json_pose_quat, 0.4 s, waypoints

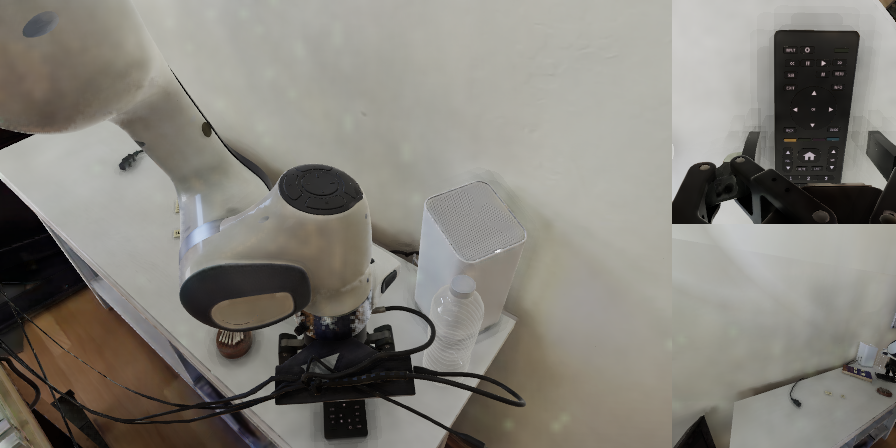R 379 -413 23, 1 1 -100, -70 71 -1, 83. Camera 181 -616 595, 52 50 -70, 66 -75 -5
{"arm": {"position": [0.379, -0.413, 0.023], "rotation": [0.008, -0.378, 0.926, 0.000], "gripper": 0.083}}

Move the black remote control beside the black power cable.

{"arm": {"position": [0.381, -0.417, 0.015], "rotation": [0.004, -0.377, 0.926, -0.001], "gripper": 0.084}}
